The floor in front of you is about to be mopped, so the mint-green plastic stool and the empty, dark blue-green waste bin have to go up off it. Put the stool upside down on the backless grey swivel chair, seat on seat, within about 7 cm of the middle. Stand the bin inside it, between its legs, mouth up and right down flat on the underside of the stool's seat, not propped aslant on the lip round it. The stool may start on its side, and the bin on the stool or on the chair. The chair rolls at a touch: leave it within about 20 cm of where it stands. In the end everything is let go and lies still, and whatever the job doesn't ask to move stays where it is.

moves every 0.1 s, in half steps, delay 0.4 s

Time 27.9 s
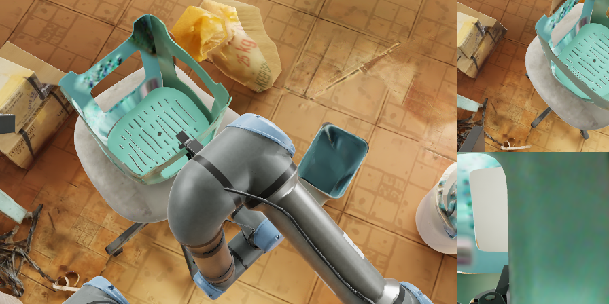C569 R471807377433503575498400502063 L401711344502588547600501493088

R538498458
R550498444
R568514445497504495500
R576526458491510492500
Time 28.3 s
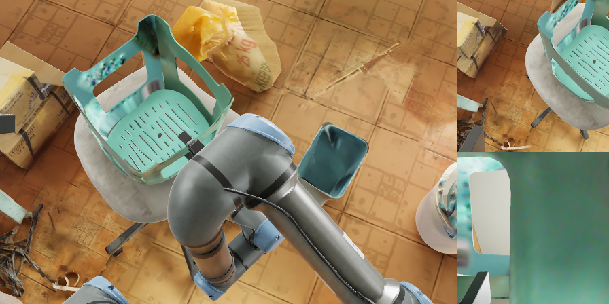C569 R473807375433503575498400503087 L401711344502588547600501493088

R595558488478524486500
R612576509470534483500
R625594527463544480500
R631594530461546481500
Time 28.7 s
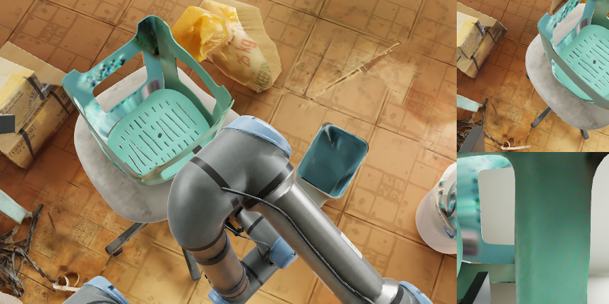C569 R485810366437508577495400506087 L401711344502588547600501493088

R632594532456552484500
R634592533455554488500
R632588536455558492500
R631588538456562497500
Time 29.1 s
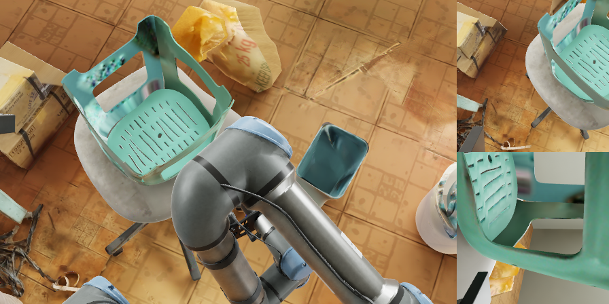C569 R507826370461533586489406531087 L401711344502588547600501493088

R625586539455566503500
R621586541456566507500
R614584544458568511500
R608584547459568513500
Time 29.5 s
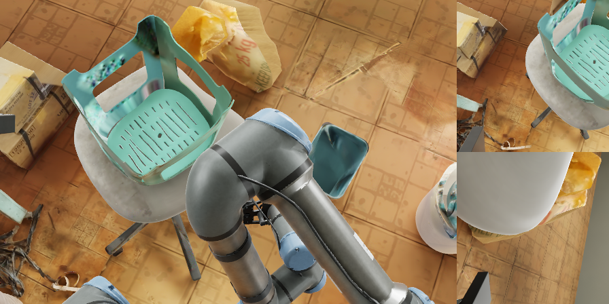C569 R531843376495559581502419559087 L401711344502588547600501493088

R595582548462570520500
R589580549464570522500
R580580552469570527500
R574578555473570528500
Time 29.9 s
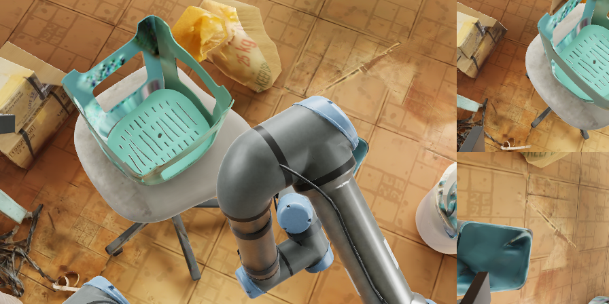C569 R550858383518577561530436571087 L401711344502588547600501493088

R563580557478570533500
R555584558478572533500
R544586562484572536500
R538588565486574534500
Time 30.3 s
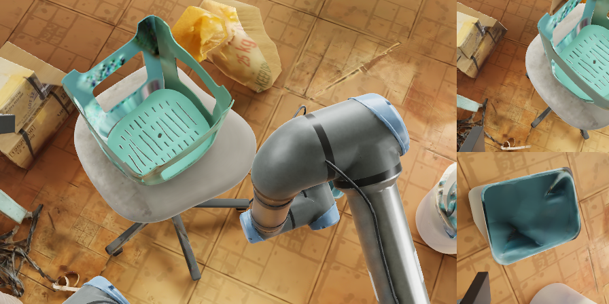C569 R566874393525592531573461557087 L401711344502588547600501493088

R527592569492572535500
R520594572496574536500
R507600578502574535500
R498606583505574533500
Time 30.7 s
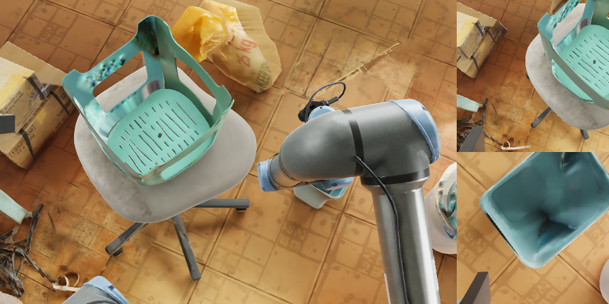C569 R574890405514598512597484520087 L401711344502588547600501493088

R484612583507568530500
R477616579508564528500
R472606560507548519500
R471592550506536513500
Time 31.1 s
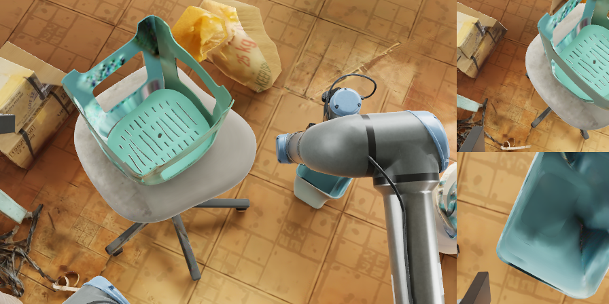C569 R575905417499600510598503480087 L401711344502588547600501493088

R480566525503518505500
R484548513502508502500
R493524503
R496512501
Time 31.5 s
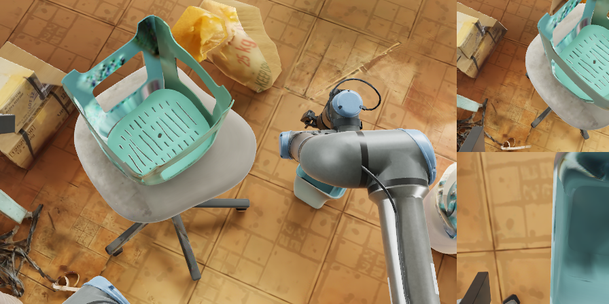C569 R570926430489598517584518448087 L401711344502588547600501493088

hold
hold
hold
hold
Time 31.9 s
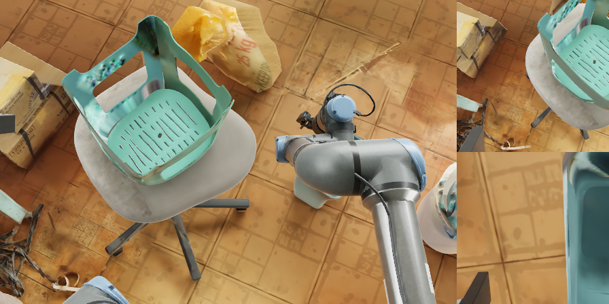C569 R569930431489598517582519447087 L401711344502588547600501493088

R500510498500500500465
R500518498498500500465
R501542496496498497466
R501558494494496497482
R501574492495496493500
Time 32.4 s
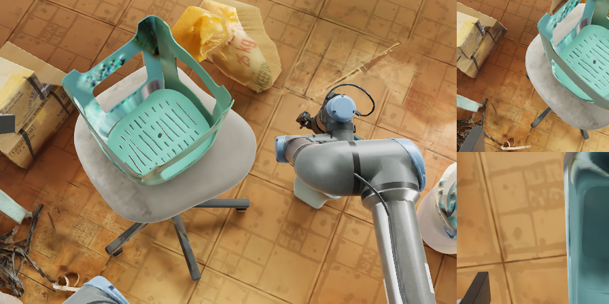C569 R569931431489598517583519447087 L401711344502588547600501493088

R501574494495496493500
R501568494493498491500
R503560496493498491500
R502556498492498488500
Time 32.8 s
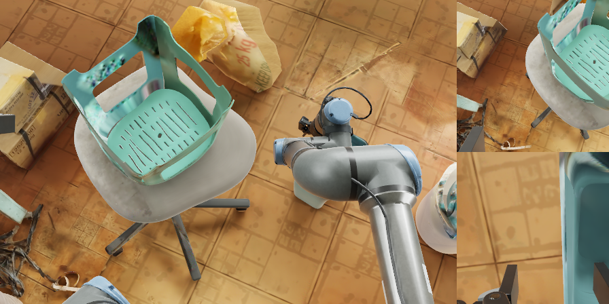C569 R569942430491599514584515448052 L401711344502588547600501493088

R502556498492498487500
R500544500494500489500
R500532498495500491500
R502516500
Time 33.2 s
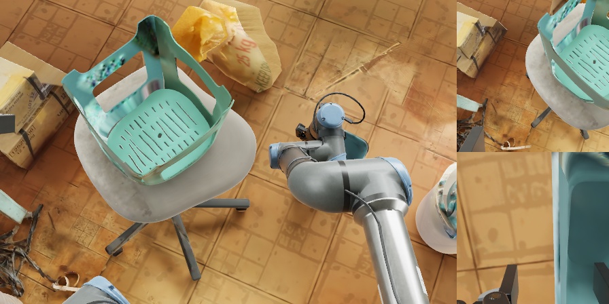C569 R569953429497600510585507448052 L401711344502588547600501493088

R502508500
hold
hold
hold
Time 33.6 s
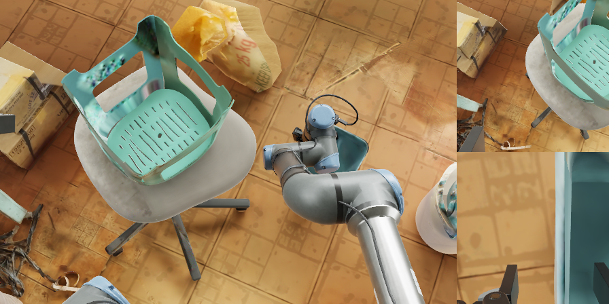C569 R569958429502600507586502448052 L401711344502588547600501493088

R502500500500500500460
R500500500500500500460
R500500500500500500460
R500500500500500500464
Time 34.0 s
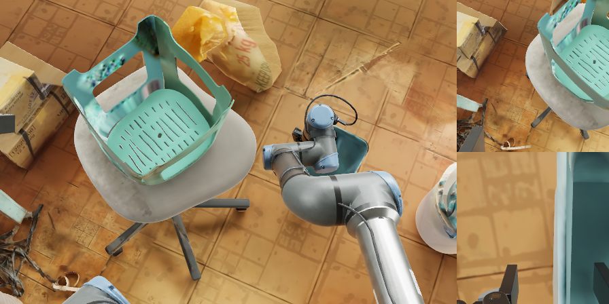C569 R569958429502600507586502448052 L401711344502588547600501493088

R500500500500500500481
R500500500500500500488
R500500500500500500492
R500500500500500500492
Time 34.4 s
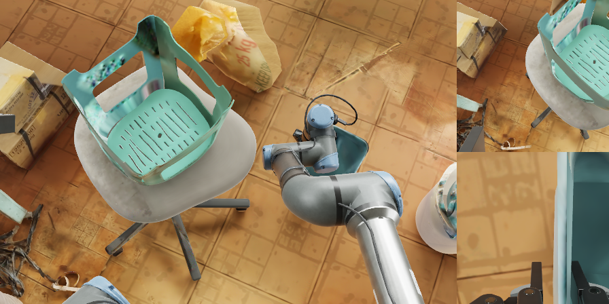C569 R569958429502600507586502448012 L401711344502588547600501493088

R500500500500500500492
hold
R506486499
R513472496
R528432492
R535398498502498500493
R540354501502496500493
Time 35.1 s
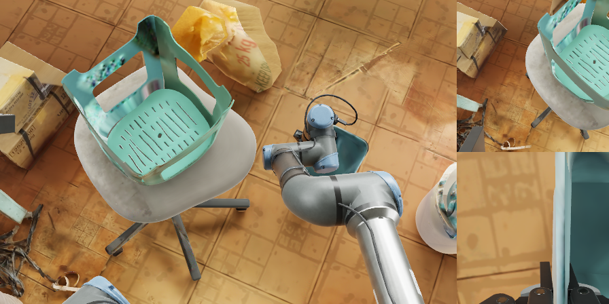C569 R569958429502600507586501448008 L401711344502588547600501493088

R536334502502492500493
R524320500502490500493
R514318500502488500493
R500320500502488500493
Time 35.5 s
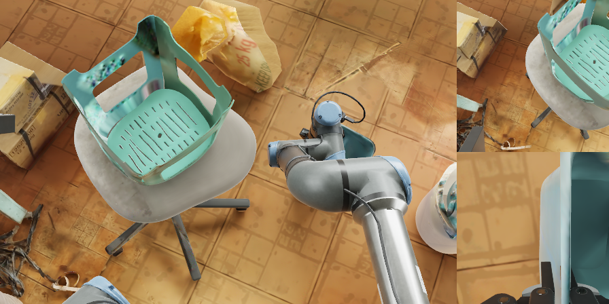C569 R575944427502600506586501449007 L401711344502588547600501493088

R493318503502486500493
R484318501500484500493
R478318500500482500493
R472320497500482498493
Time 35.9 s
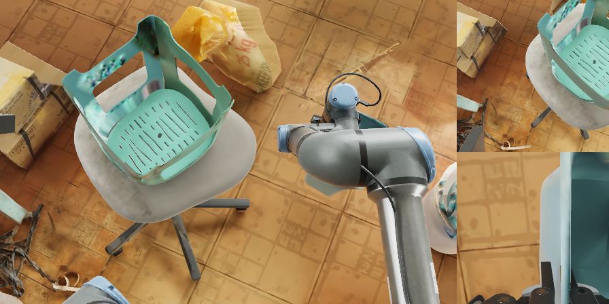C569 R579912425502600506589501455007 L401711344502588547600501493088

R468322495502484498493
R464322494502482498493
R463322494502482500493
R461322491500482500493
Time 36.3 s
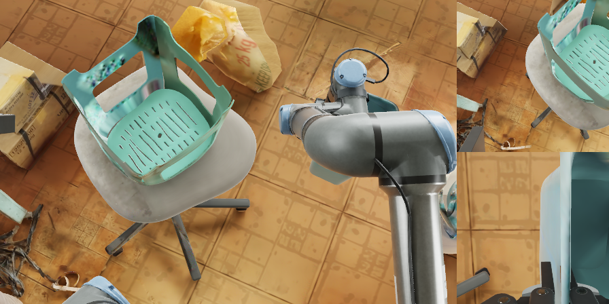C569 R575877424502600506594500466007 L401711344502588547600501493088

R457324489500482498493
R456324486500482498493
R454326484502480498493
R454326482502480498493
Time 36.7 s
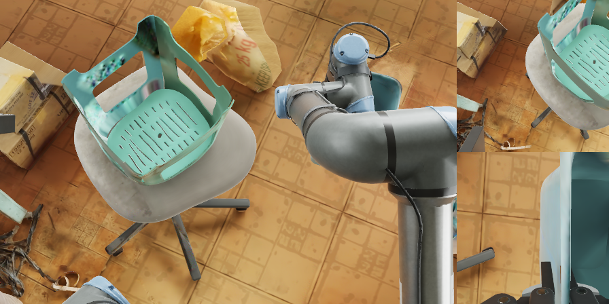C569 R568846422501600506597500476007 L401711344502588547600501493088

R451328480502480498493
R449328479500480498493
R447330475500480498493
R443328476502480498493
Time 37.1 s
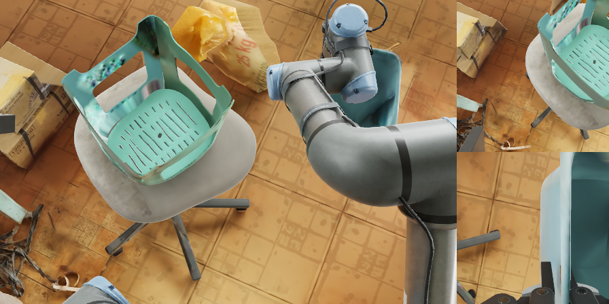C569 R562820419502600506599499487007 L401711344502588547600501493088

R442328474502480498493
R436332471502478498493
R434334469502476498493
R427338465502476498493
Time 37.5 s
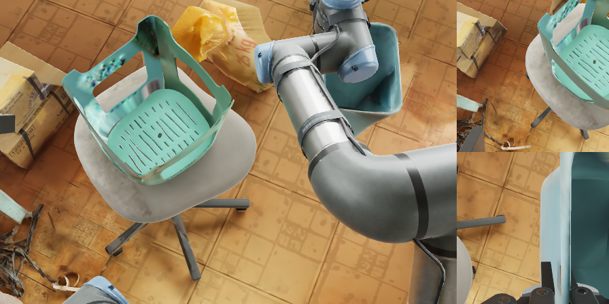C569 R552790415502600506600498499007 L401711344502588547600501493088

R425340465502476498493
R413346461502476498493
R409350460502474498493
R395360460502472498493
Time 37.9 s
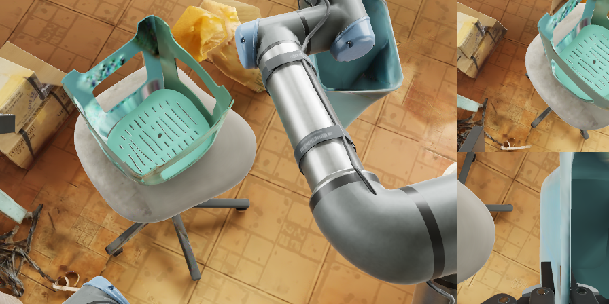C569 R541762409503600507599497513007 L401711344502588547600501493088

R387366459503470496493
R371386458503470496493
R361398456502470498493
R347426460502470498493
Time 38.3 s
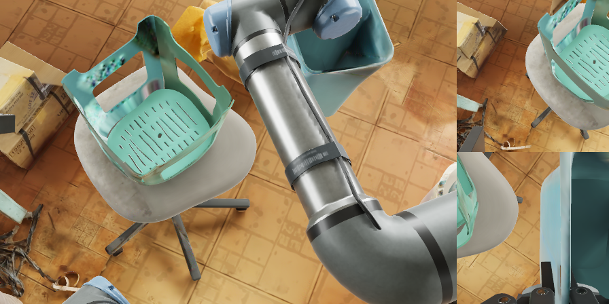C569 R522733401503600507595495531007 L401711344502588547600501493088

R338446465502470498493
R330476473502472498493
R329492477502474498493
R330516484502478498493
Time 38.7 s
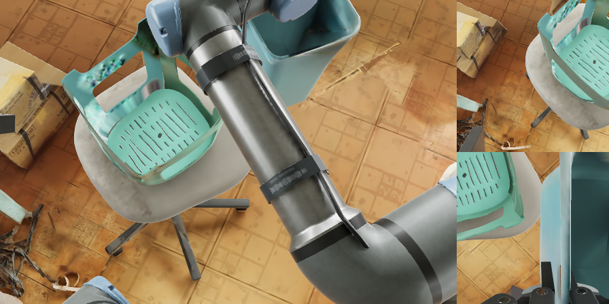C569 R497716394503600509587493548007 L401711344502588547600501493088

R330528488502480498493
R351538495502486500493
R368540498502490500493
R407534501
